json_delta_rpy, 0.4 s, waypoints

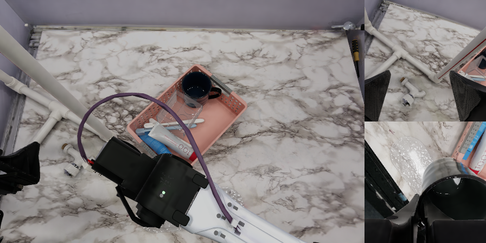R 192 58 182, 10 30 -95, 92 -40 -2, 7. L 255 335 273, 98 6 -20, 11 -96 27, 86. Camera 148 0 756, 34 1 -94, 2 -100 0

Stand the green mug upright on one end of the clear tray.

{"right": {"position": {"x": -64.9, "y": 37.8, "z": -2.1}, "rotation": {"roll": 4.9, "pitch": -2.0, "yaw": 8.1}, "grip": 0.00}, "left": {"position": {"x": 0.0, "y": 0.0, "z": 0.1}, "rotation": {"roll": 0.0, "pitch": -0.1, "yaw": -0.1}}}
